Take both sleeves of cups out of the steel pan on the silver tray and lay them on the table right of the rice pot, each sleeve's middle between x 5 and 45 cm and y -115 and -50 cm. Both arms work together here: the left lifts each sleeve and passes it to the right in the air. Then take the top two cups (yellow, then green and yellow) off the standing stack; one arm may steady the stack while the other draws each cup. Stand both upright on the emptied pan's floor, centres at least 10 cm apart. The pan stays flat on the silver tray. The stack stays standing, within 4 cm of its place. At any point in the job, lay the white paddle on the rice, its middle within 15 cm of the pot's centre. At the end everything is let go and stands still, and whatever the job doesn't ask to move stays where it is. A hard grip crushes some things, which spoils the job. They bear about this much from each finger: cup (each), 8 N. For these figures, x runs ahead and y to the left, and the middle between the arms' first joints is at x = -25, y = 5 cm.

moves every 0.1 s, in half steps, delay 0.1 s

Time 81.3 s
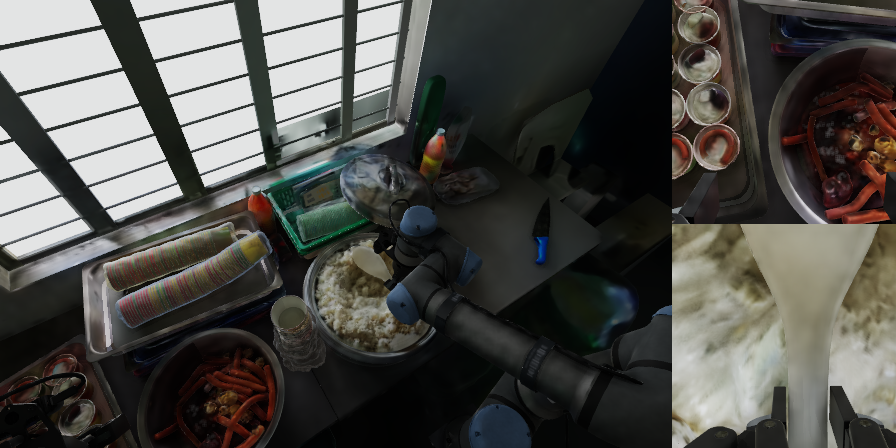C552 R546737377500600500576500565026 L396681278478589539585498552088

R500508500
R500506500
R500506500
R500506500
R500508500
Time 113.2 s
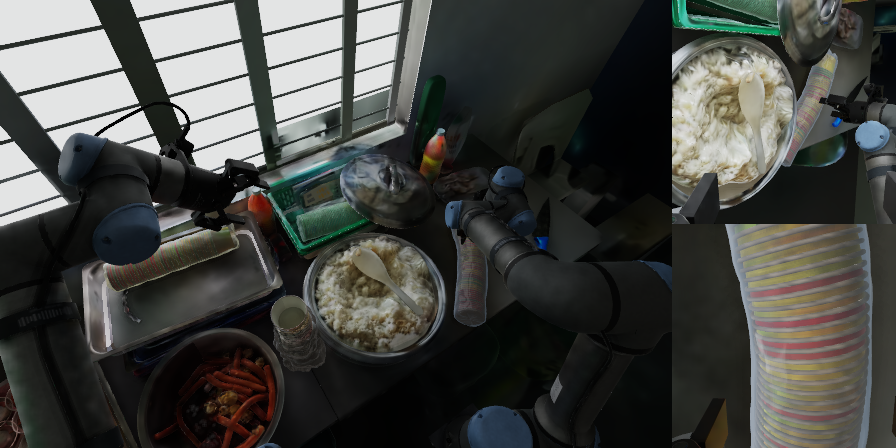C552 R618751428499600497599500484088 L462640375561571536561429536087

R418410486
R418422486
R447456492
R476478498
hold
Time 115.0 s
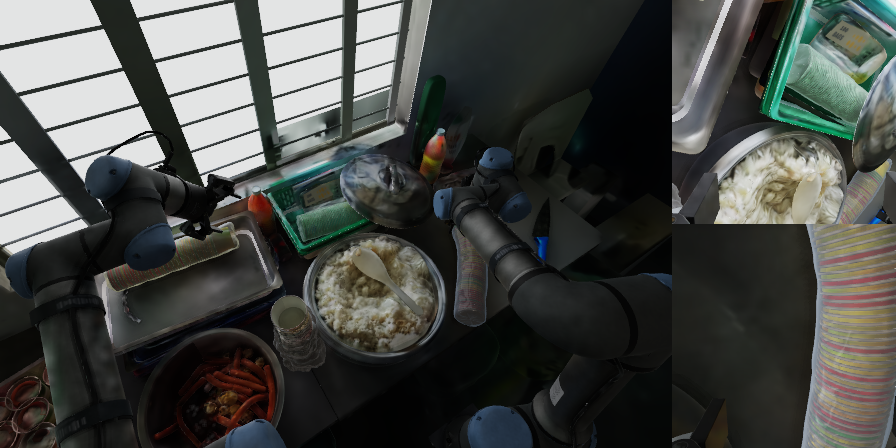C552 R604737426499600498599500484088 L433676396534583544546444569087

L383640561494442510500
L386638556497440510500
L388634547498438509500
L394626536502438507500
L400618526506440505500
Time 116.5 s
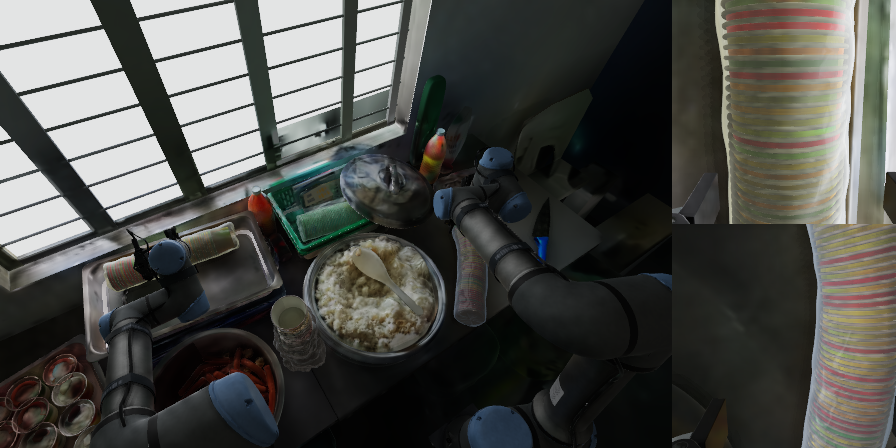C552 R604737426499600498599500484088 L383733409470577557468436570087

L501504498
hold
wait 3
L496510505
L494520508500500497500
L488526511
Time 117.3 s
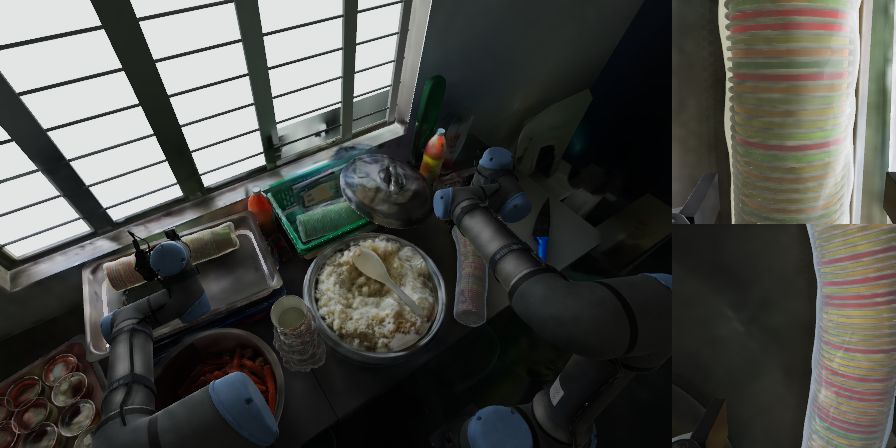C552 R604737426499600498599500484088 L383735409470577556468436570087

L488524511503502497500
L490524512
L490524512
L490524515
L489522517
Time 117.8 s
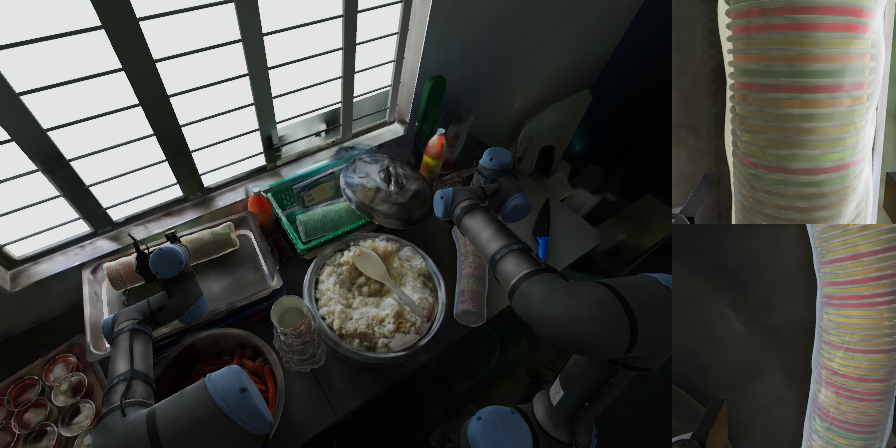C552 R604737426499600498599500484088 L380741412471577557467436569087

L490522518
L492522516
L490520518
L490522518
L492520516
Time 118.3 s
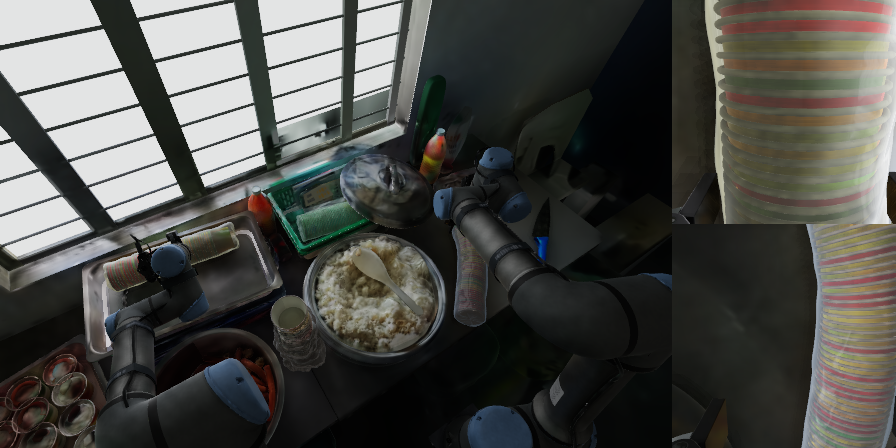C552 R604737426499600498599500484088 L378745416471577557467436569087

L493520515
L495510509
L498504506
L500498500500500500460
L500498500500500500460
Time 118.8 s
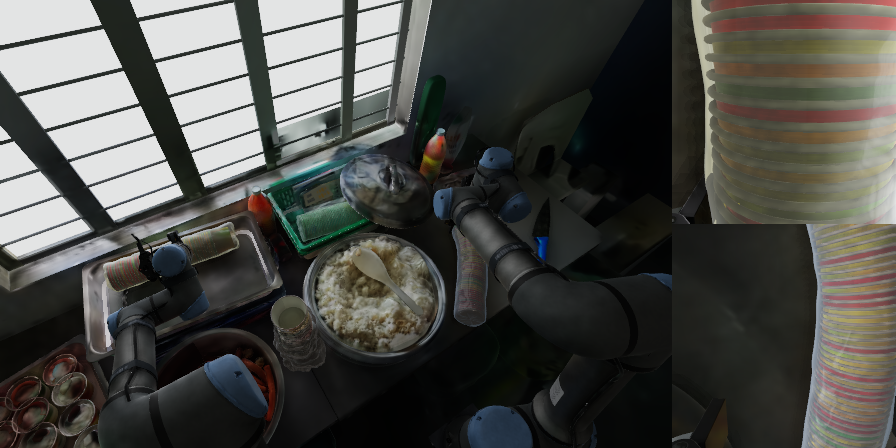C552 R604737426499600498599500484088 L377748417471577558467436569086

R480486496500498503500 L501486498500500500460
R461472491499494507500 L504472495500500500460
R432450485498490512500 L506450490500500500460
R418440483496488515500 L507432488500500500460
R406434481497486516500 L508426484
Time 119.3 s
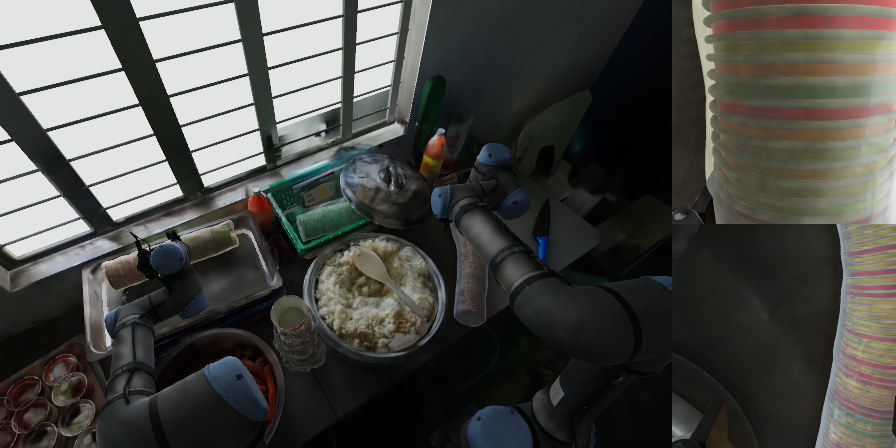C552 R594730424493600497599506489088 L378742416471577557467436570081

R406434481497486516500 L508426484
R407434480497486516500 L511424483502502501490
R406432481497486516500 L517426483
R407434480497486516500 L528426482502508501490
R406434479497486516500 L537426481503512500490
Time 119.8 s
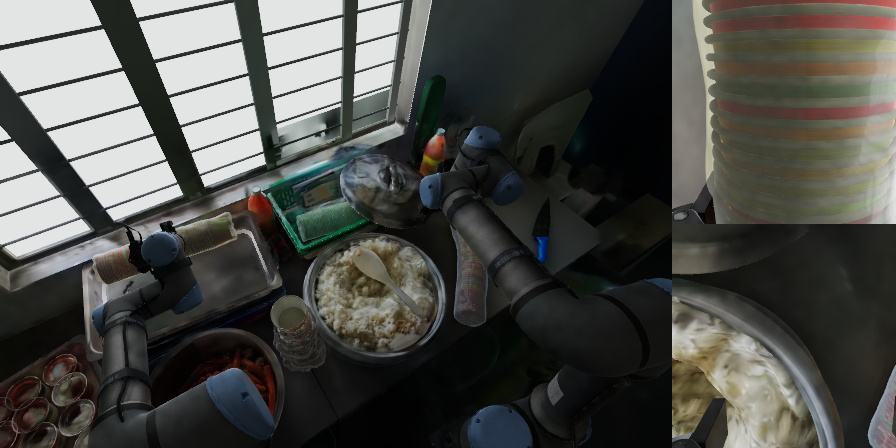C552 R572715420481598493598519500088 L382727412472577557468436570081

R407434480496486517500 L558428478503524500490
R407434480496486517500 L573428475503530500490
R407434480499486517500 L588428472503538500490
R406434479497486516500 L596426473503540500490
R406434479497486516500 L601426473503544500490
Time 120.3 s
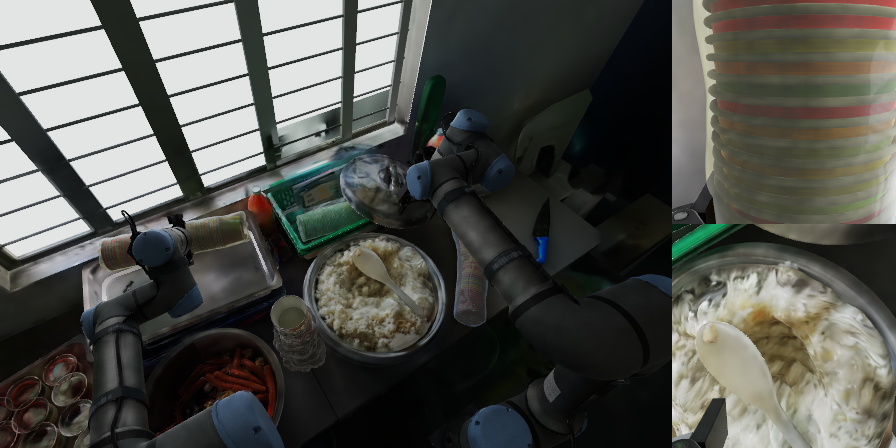C552 R549698415468594488594533511088 L400711406489576564487435575080

R407434480496486517500 L600426471503544500490
R407438480496486517500 L600426471504544498490
R408436483496486517500 L598428473504544498490
R406436481497486516500 L600428471504544498490
R406436481497486516500 L600428471503546500490
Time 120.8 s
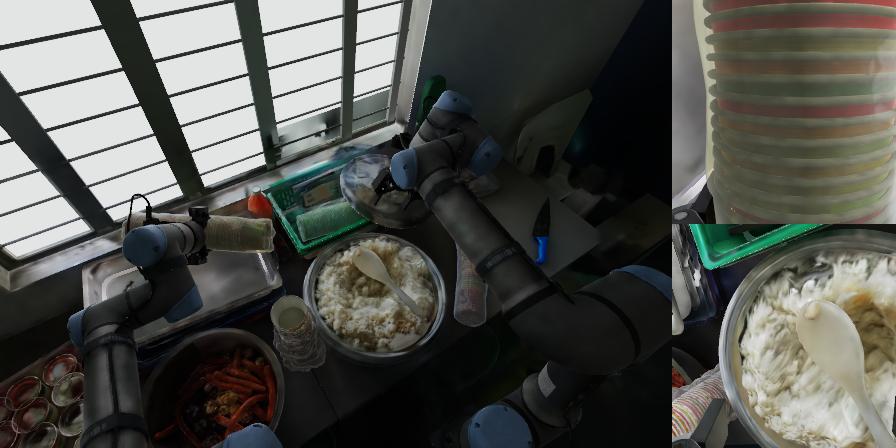C552 R530684411459589483588544519088 L420698401511575565510434574080

R407438480497486516500 L600424471503546500490
R407438480497486516500 L598424473506546499490
R407438480497486516500 L597426472506544499490
R406436481496486515500 L598426470506544499490
R406436481494486516500 L600426471503544500490
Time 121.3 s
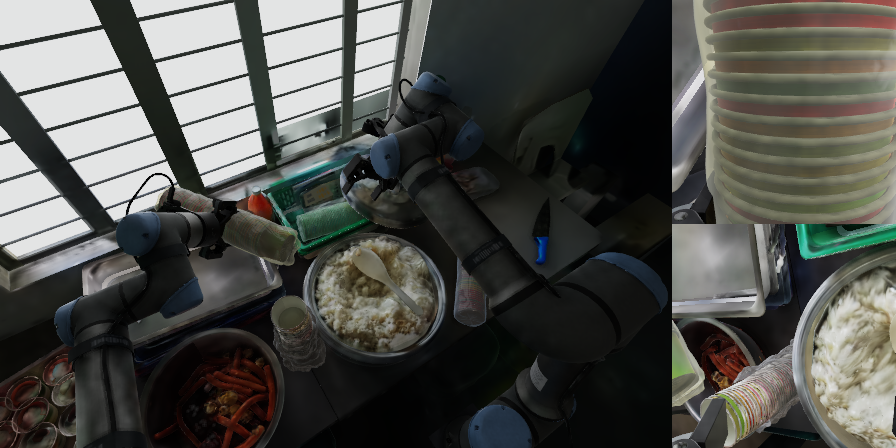C552 R509669406450583476579555527088 L442683394534573559534432565080

R406438481496488517500 L598426470504544498490
R407438480497488516500 L598426470504544498490
R407438480497486516500 L599426468504544498490
R406436481496486515500 L601426470504542501490
R406438481497486516500 L598430470503542500490
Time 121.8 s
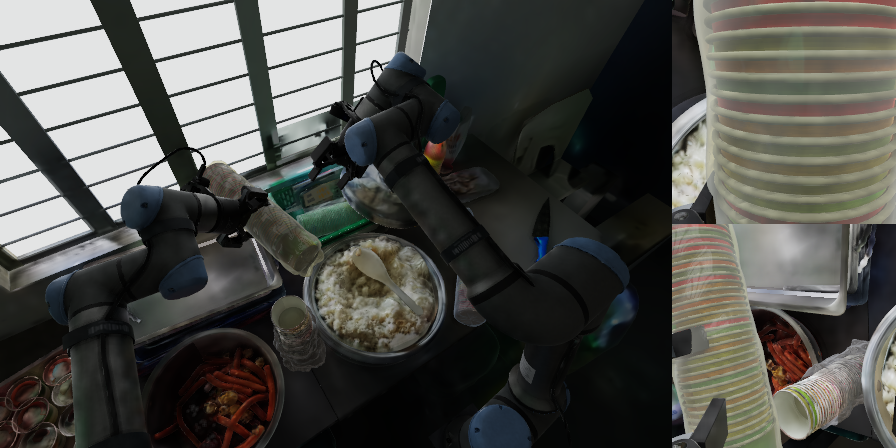C552 R488654402442575468568566534088 L464667388553572546553430548080

R419446484497490513500 L583444476503534500490
R435458487497490510500 L569452480501530498490
R465480495498494506500 L537474490503516500490
R484494497 L517486496501508498490
R500504500
